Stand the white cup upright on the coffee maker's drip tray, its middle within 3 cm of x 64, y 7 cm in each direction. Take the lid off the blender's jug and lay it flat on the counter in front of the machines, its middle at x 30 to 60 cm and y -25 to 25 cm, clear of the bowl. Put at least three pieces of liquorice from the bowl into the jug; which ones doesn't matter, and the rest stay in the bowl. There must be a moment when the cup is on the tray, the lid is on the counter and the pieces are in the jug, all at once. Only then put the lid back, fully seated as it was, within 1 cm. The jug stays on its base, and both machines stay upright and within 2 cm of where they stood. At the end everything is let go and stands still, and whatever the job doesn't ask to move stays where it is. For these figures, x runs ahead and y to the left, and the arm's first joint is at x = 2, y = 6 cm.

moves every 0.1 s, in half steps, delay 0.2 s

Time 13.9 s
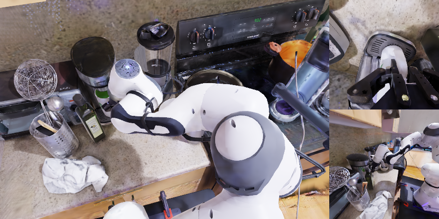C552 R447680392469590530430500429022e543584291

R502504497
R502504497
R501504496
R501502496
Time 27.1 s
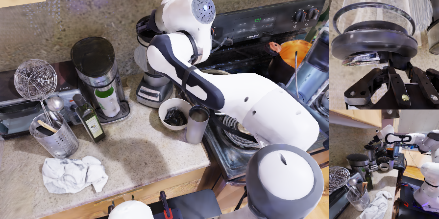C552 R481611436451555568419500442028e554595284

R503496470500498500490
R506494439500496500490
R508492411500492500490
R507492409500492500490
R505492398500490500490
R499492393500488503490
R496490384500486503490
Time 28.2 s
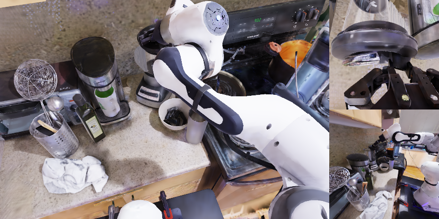C552 R485610416450557565421501438028e559595267

R495482398505486506490
R494486394505486506490
R492492390505484506490
R488496382505484506490
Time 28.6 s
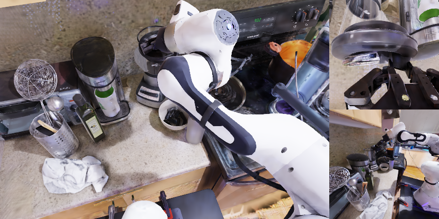C552 R486610405447557563424500435028e562599257

R489494400505486506490
R483514411506486505490
R474534419506484505490
R467552422506484505490e508558441
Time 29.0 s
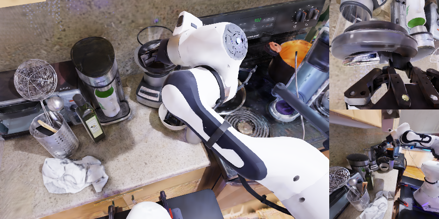C552 R486612393444557560427499432028e564604247

R471544437506486505490e505546451
R469550446508488506490
R467552454508488506490
R460562457509488507490
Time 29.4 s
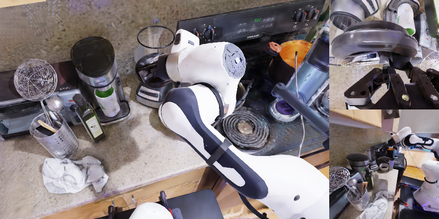C552 R484621385441558556431499428028e565608241

R464546465509490507490e502532474
R464548465511490506490e502530474
R464552465511490506490
R464564462510490503490
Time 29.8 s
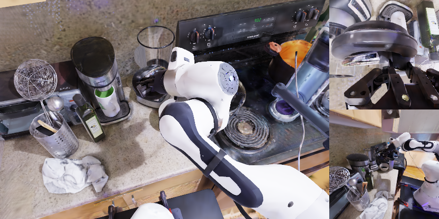C552 R480632380438558552434497425028e565610238

R469550468510492503490
R468550470512492501490
R466552469512492501490e501520486
R463562466512492501490e501520488
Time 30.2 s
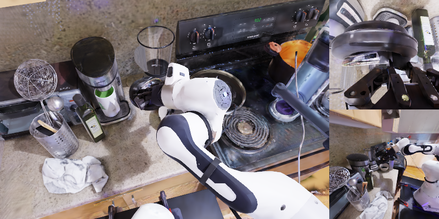C552 R477643377435558549438496422028e565612237

R468548470512494501490
R466550469512494501490
R463552469512492501490
R459562468512490501490
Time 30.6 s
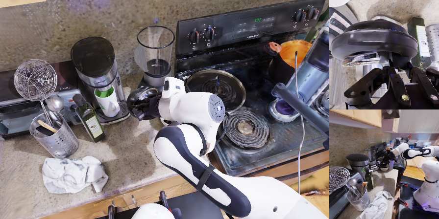C552 R474654373433557547441496420028e566614237

R461546472512492501490
R456546476510490503490
R451548475510490503490
R447558474510488503490
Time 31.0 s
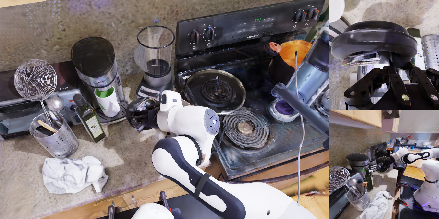C552 R472666369432557545443496418028e566615237

R450542479510490503490
R452544481512490504490
R452548483512492504490
R455552486512492504490
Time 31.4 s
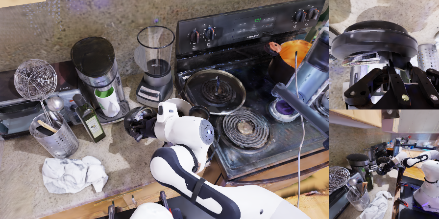C552 R468678366430558542446496416028e567617240

R459536491510492503490
R464528497510494503490
R468518503512496504490
R469516504512496504490e504538524
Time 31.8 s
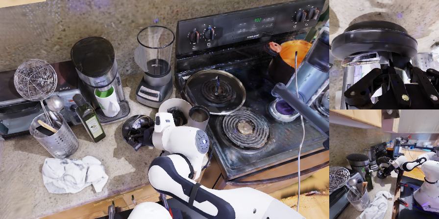C552 R466688362429558540449496414028e567619243

R469506504512496504490
R469500507512496504490
R468494508511496506490
R468492508511498506490
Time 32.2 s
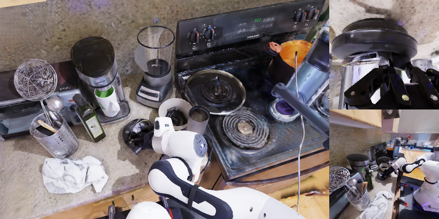C552 R465694362429558539450497414028e568621246

R468492508512498507490
R468498506511498506490
R468502506508498506490
R469504504508496506490
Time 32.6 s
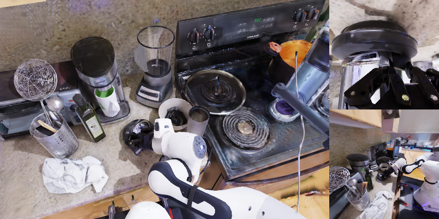C552 R465696362429558540450498414028e568621247

R469502504505496506490
R469502504505496506490
R470500502504496505490
R470500502504496505490
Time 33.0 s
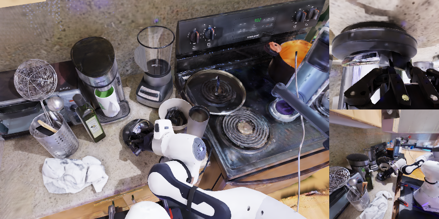C552 R465697362429557541449499414028e568622248

R470500502504496505490
R470500502504496505490
R470500502504496505490
R470500502504496505490
R470500502504496505526
R470500502504496505526
R470500502504496505526
R469498501504496505518
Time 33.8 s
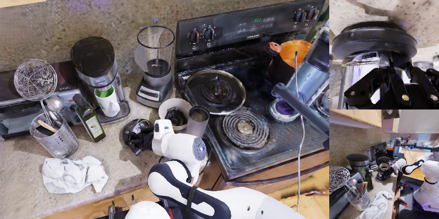C552 R465697362429557541449499414032e568622248

R467496500504496505508
R467496497504496505500
R470496500504496505500
R474496500504498505500
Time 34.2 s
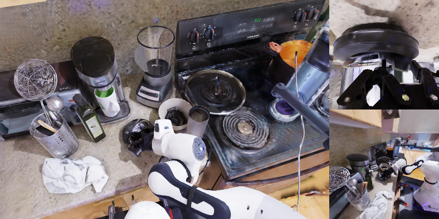C552 R465697363429557541450500414054e568622249

R479496501
R486496502
R493494502
R496496502
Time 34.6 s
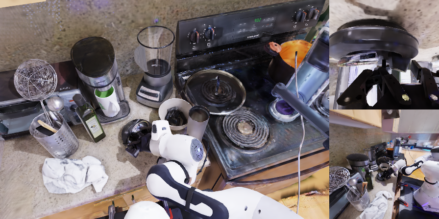C552 R462697362427555541451501413054e568625249

R521456499497504500500
R546418493494506498500
R563398501488518493500
R567390501480528487500
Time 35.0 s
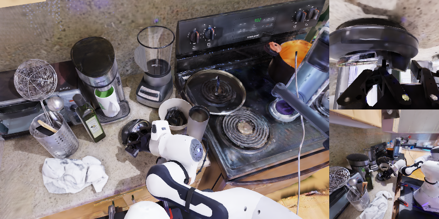C552 R462696363427555541451500413054e568625248

R554412496473534482500
R538438494466536479500
R531458496461536475500
R531468499462538473500e434314527
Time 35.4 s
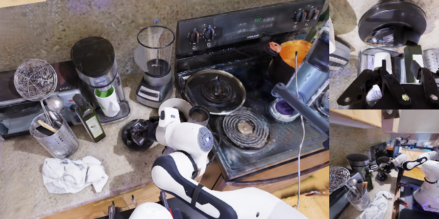C552 R472681368435560547439496421054e566615241

R533478503461538472500e427328529
R536486505461540472500
R544492509461540472500
R549494512462540473500
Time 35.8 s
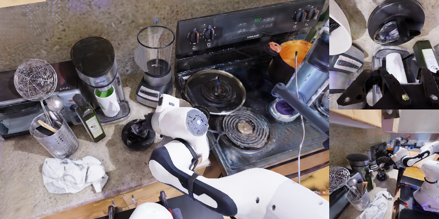C552 R477674370450572547424490435054e560595244

R550498514462540473494
R552500515462540473494
R549502515462542473491
R547502518462540473500
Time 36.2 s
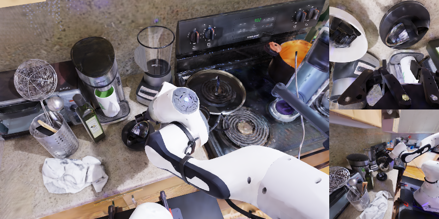C552 R484671374467584543412489454050e553581248

R544504519462540473492
R544506519462540473495
R547506518462540473492
R547506518462542473500
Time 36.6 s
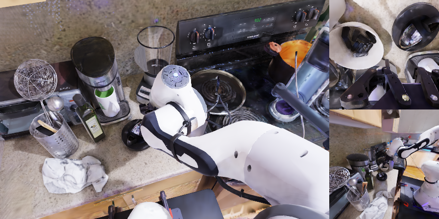C552 R492670378483592534404492474040e545572254

R549506518462542473493
R551508519462542473500
R537508511470530480500
R533504510473528482495
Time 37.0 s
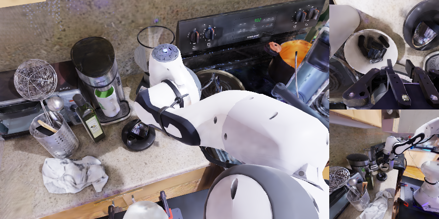C552 R500670383498598521400499495032e536565263

R529502505475526483495
R529502502475526486500
R518500496480518490500
R512496494482516491500
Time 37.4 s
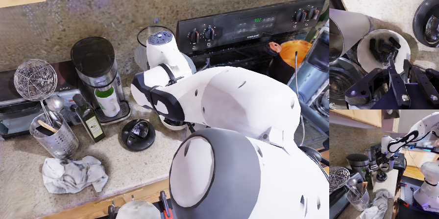C552 R506671386509599509401508508025e529562272

R509496492483516492500
R509496492483516492500
R508496493485516493500
R506494495484516495500
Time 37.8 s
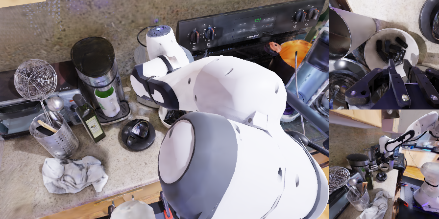C552 R509672388514599502402514515025e526562278

R505492494484516495500
R498492493487512497500
R490492490490508500500
R484494488492504504500
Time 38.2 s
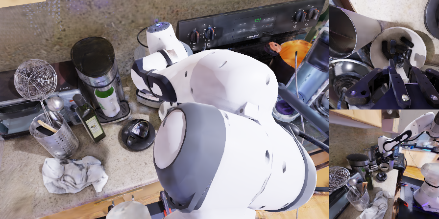C552 R513672389519598496404519521025e525563282

R484494485492504504500
R484496485492502504500
R482496484494502505500
R484496488495502504500
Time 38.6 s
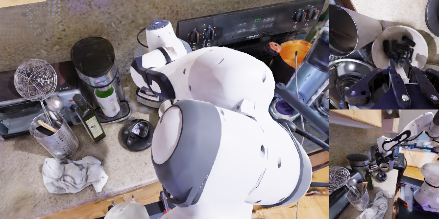C552 R513671389519598495405520523025e524564283

R492496491
R499494494
R502494497
R504496498
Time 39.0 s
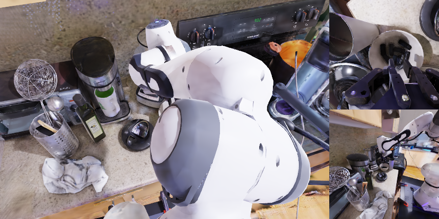C552 R511671388517598492405518524025e524564283

R504498498
hold
hold
hold
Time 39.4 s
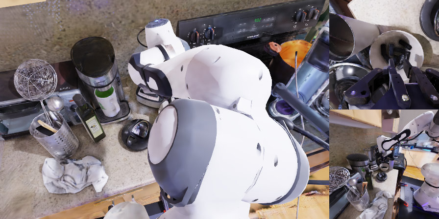C552 R511671388518598492405519524025e523563283

hold
hold
R503528490500496500500
R504546485
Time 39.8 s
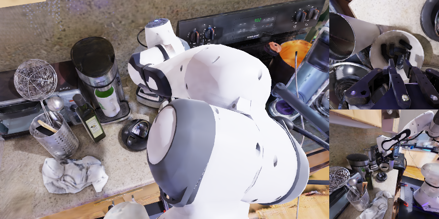C552 R511671388518598492405519523025e523563283

R505560481500494500500
R502552491503494500500
R501548498506494499500
R499544504506492499500
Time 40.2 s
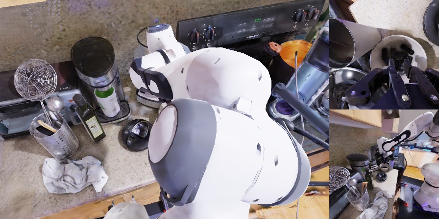C552 R512675385518598489404520522025e523563283

R498544506506494499500
R495542506506494499500
R494540508507494501500
R494536508507496501500
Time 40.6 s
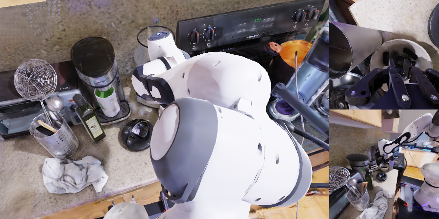C552 R513680383519598489404521520025e524564283

R494534508507496501500
R494534508507496501500
R493532509507496501500
R491526511507498501500
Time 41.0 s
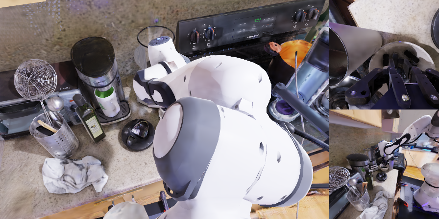C552 R514683382519598489404521518025e525564284

R492522514507498501500
R491518515507500501500
R491516515507500501500
R491516515507500501500
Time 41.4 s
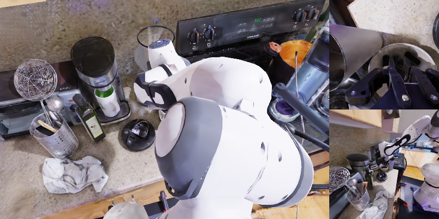C552 R514684381519598489404521517025e525565284

R491516515507500501500
R490514513507500501500
R491512508
R495506504
hold
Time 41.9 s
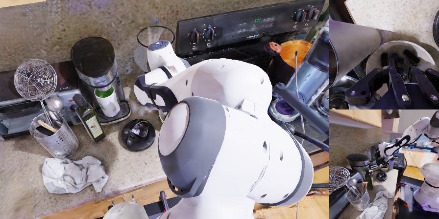C552 R513686383519598492404520517025e526566285

hold
R503496500
R503496500
R503496500
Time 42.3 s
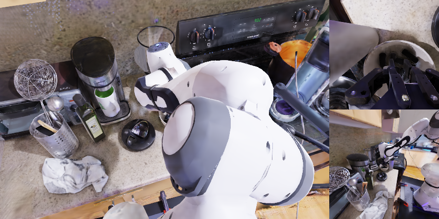C552 R512687383519598493404520518025e527566285

R503496500
R503496500
R503496500
R503496500
R503496500
R503496500
R503496500
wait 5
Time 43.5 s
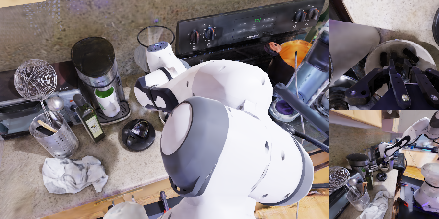C552 R513686383519598493404520518025e527566285

R504528495499502502494
R508552493499502502494
R508562493499502502495
R504570495
R497568498
R496560502
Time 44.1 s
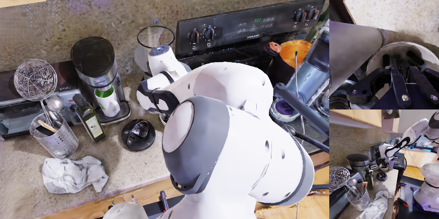C552 R515690382521598493404522518019e528567286

R495554504
R495546504
R494534505
R494530505
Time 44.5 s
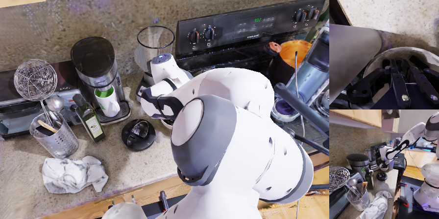C552 R516697381520598492404521518019e530570288

R495530506
R495532506
R495534506
R495530506
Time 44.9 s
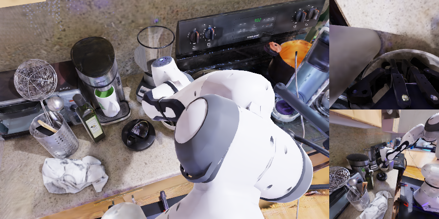C552 R516700381520598492404521518019e531571289

R494526505
R494520508
R494516508
R494516508
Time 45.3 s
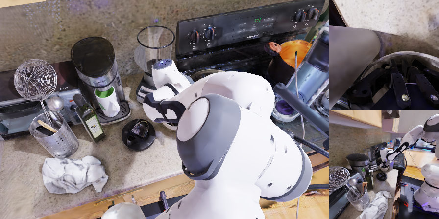C552 R517702381520598492404521518019e532572290

R494514508
R494514508
R497510508
R496508505
R496506505
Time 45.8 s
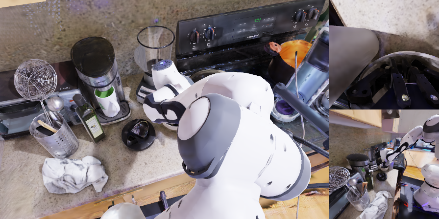C552 R516703381520598493404521518019e532573290

R498506503
R497504500
hold
hold
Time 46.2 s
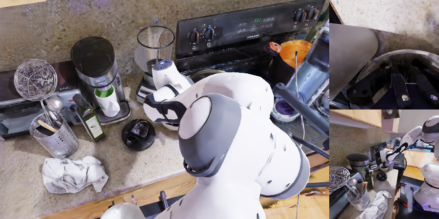C552 R516704382519598493404520519019e533574291

hold
hold
hold
R500498497500500500481
R500498497500500500481
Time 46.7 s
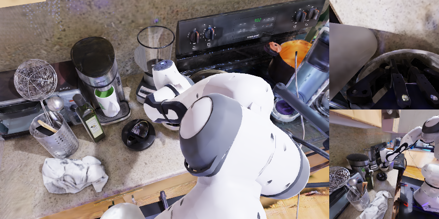C552 R516704382519598493404520519019e533574291

R500498497500500500484
R501498498500500500486
R501498498500500500486
R501498498500500500486
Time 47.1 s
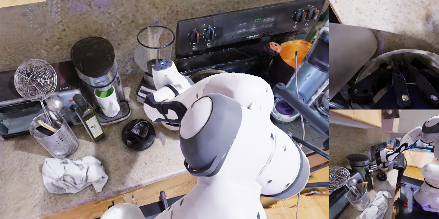C552 R516704382518598493404520519014e533574291

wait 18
R497458500
R494418501
R491382505502498501490
R494362508502494501490
R495350516505486509490
R495348526509480515490
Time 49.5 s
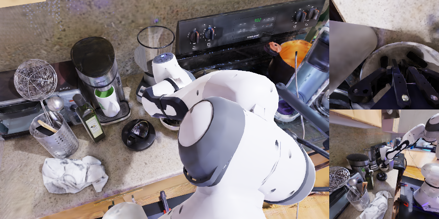C552 R514694384516599495404517520014e532571286

R496346535514474521490
R497346543519470525490
R496350545526466525490
R493354542532464524490
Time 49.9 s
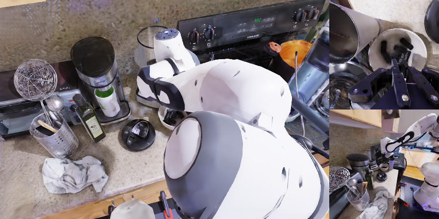C552 R513672388511599504401510513014e528563276

R486364537538464522490
R480370533543462523490
R476378527546462523490e584550418
R476382522547460521490
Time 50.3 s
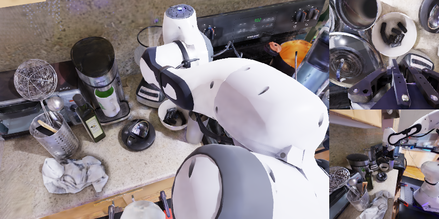C552 R513650394502598520400503498014e531562265

R477384520548460519490
R477384520549458518490
R472386529549460518490
R469388537551460516490
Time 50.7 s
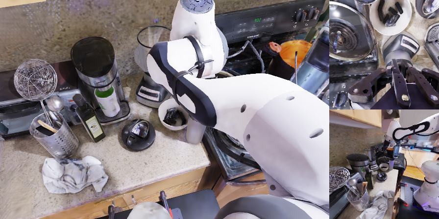C552 R511633398491591540402498482014e538566255

R459398562551462516490
R450408585551464516490
R444440598542472515490
R446466610533480513490
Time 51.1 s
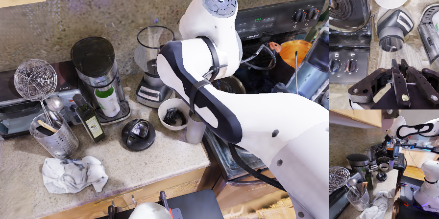C552 R508617404478579558406499466014e546574251

R449486615524486511490
R464492596518490509490
R468496597516492505490
R473496600516494505490
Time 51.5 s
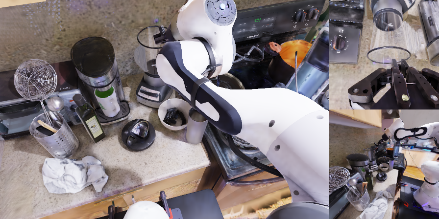C552 R500612416468567567409499458014e550578259

R471500609516496505490
R477502596515498504490
R475518594509498502490
R476532590
